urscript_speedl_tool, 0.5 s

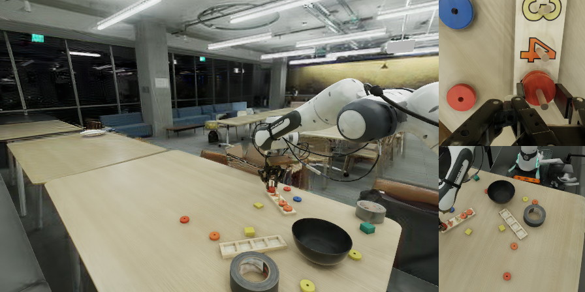R 250 471 954, 1 100 -2, -99 1 -17, 36. Camera 508, 0 26 96, 100 1 0

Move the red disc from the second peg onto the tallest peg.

speedl(in_tool([0.000, 0.000, 0.000, 0.00, 0.00, 0.00]), a=5)
rq_move(183)
